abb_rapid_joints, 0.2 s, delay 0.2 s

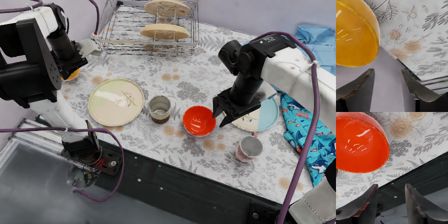R joints 45 102 89 -77 -1 87, 202 -49 142, -1 0 -100, -67 -74 1, 30. L joints 35 92 66 -55 -3 74, 223 513 94, 10 13 -99, -61 -77 -17, 30. Camera -124 1 697, 46 16 -87, 34 -94 0
T_ROB_R: MoveAbsJ [44.9,101.9,88.7,-77.3,-1.0,87.5], vmax, fine, tool0;
T_ROB_R: g_MoveTo 29.7;
T_ROB_L: MoveAbsJ [34.6,91.8,65.9,-55.2,-3.1,73.6], vmax, fine, tool0;
T_ROB_L: g_MoveTo 30.5;

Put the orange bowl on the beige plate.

T_ROB_R: MoveAbsJ [44.4,100.3,88.1,-76.2,-0.8,87.5], vmax, fine, tool0;
T_ROB_R: g_MoveTo 30.2;
T_ROB_L: MoveAbsJ [33.9,92.5,67.6,-55.0,-3.2,73.9], vmax, fine, tool0;
T_ROB_L: g_MoveTo 31.3;
